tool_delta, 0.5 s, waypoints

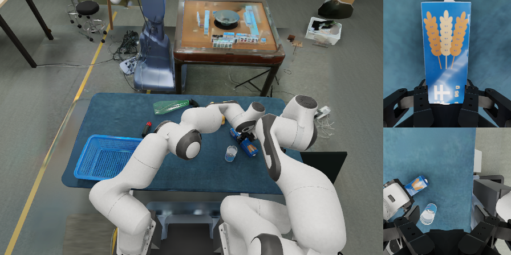R 378 838 466, 0 100 4, -4 4 -100, 85. L 339 1129 670, -1 100 0, -86 -1 -50, 45. Camera 1157, 1 83 56, 100 -2 0

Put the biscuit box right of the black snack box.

R500500500 L499498501500500500467
